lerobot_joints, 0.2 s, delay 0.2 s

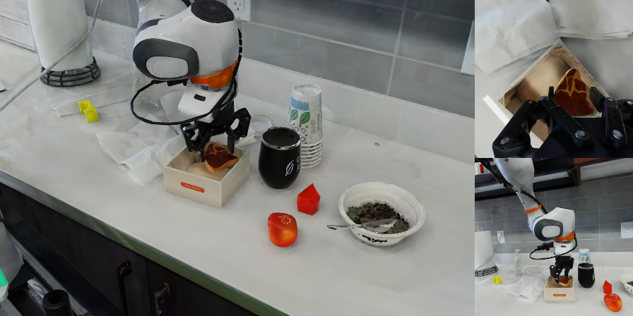R joints -2 9 -9 -144 37 157 69, 481 -82 66, 18 19 -97, 91 -40 9, 57. Camera -157 -792 687, 58 59 -55, 72 -70 1
{"j1.pos": -1.6, "j2.pos": 9.2, "j3.pos": -9.1, "j4.pos": -144.3, "j5.pos": 36.7, "j6.pos": 157.1, "j7.pos": 68.9, "grip.pos": 67}

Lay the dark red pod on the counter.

{"j1.pos": 1.2, "j2.pos": -3.0, "j3.pos": -9.2, "j4.pos": -150.9, "j5.pos": 25.5, "j6.pos": 151.8, "j7.pos": 77.8, "grip.pos": 20}
